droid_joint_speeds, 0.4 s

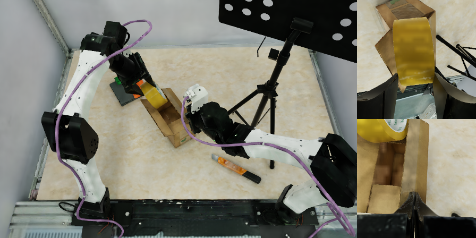R joints 52 84 48 12 15 5, 298 10 153, 73 55 -40, 60 -80 0, 0. L joints -12 108 113 -74 20 -40, 371 149 221, 23 -40 -89, 36 -81 46, 46. Camera -158 16 950, 48 3 -87, 0 -100 -3

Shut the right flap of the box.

[0.06, 0.09, -0.04, 0.13, 0.03, 0.02, 1.00, -0.22, -0.13, 0.07, 0.01, -0.35, -0.42, 1.00]
